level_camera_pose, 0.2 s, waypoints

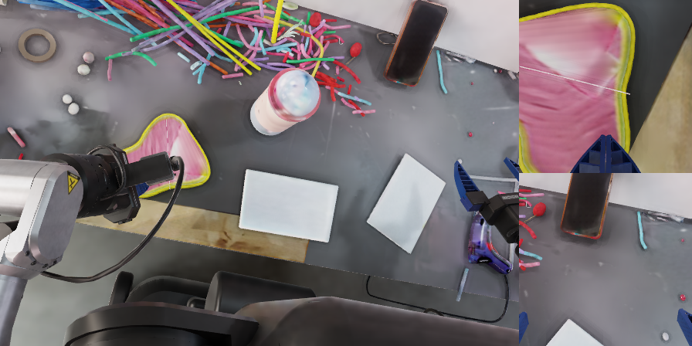R 589 663 138, -7 56 82, 99 -3 10, 102. L -17 788 105, 47 87 16, 33 -1 -94, 0. Camera 844, 24 96 16, 97 -24 0
R647666285493556582599497510102 L496697276547587516533499406000

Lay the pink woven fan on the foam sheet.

hold
